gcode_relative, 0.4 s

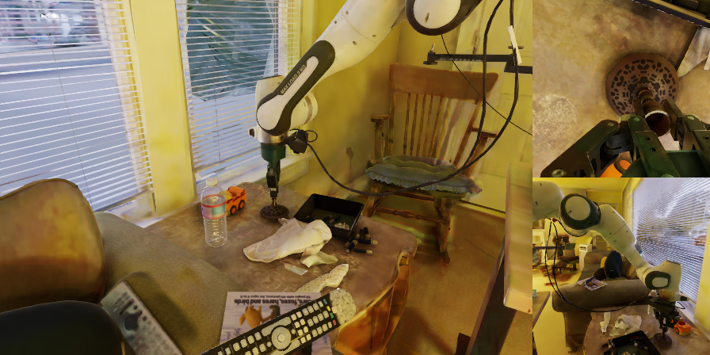R 712 2 84, -3 -1 -100, -44 90 0, 26. Camera 203 788 544, 52 -75 -40, -83 -56 -1

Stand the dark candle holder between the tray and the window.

G91 G1 X0.2 Y0.4 Z-7.9 A0.0 B0.3 C-0.3 S0.1
